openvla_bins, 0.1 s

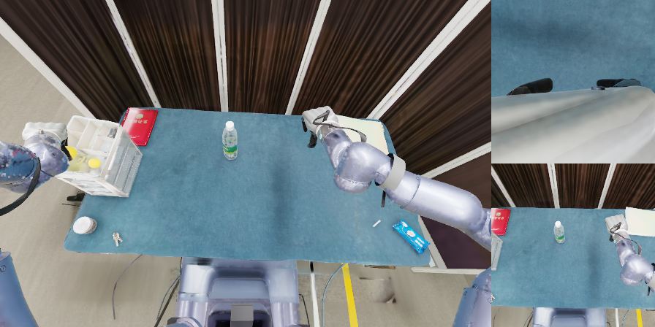R 205 -84 634, -7 47 88, -6 -88 46, 55, tips -3 88 122, -14 133 142, -18 79 85, -37 77 79, -49 76 65. L -544 -30 594, -3 47 88, -57 -73 37, 40, tips 12 89 118, 32 124 142, 28 79 84, 40 80 69, 58 77 63. Camera 794, 4 -46 -89

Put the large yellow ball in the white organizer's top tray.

128 128 128 128 128 128 146 128 128 128 128 128 128 128 128 128 128 128 128 128 128 128 128 130 132 128 128 128 0 128 128 128 128 128 128 128 128 128 128 128 128 128 128 128
